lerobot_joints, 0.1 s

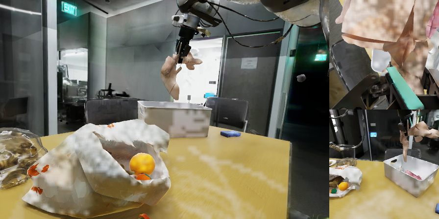R joints -25 20 7 -64 -4 111 -86, 717 -267 413, 41 -16 -90, -82 36 -44, 37. Camera 84 473 267, 69 -71 -13, -71 -70 7
{"j1.pos": -25.4, "j2.pos": 20.4, "j3.pos": 7.4, "j4.pos": -63.6, "j5.pos": -4.1, "j6.pos": 111.3, "j7.pos": -86.0, "grip.pos": 42}

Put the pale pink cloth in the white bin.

{"j1.pos": -25.7, "j2.pos": 23.4, "j3.pos": 7.5, "j4.pos": -62.7, "j5.pos": -4.3, "j6.pos": 114.9, "j7.pos": -88.0, "grip.pos": 0}
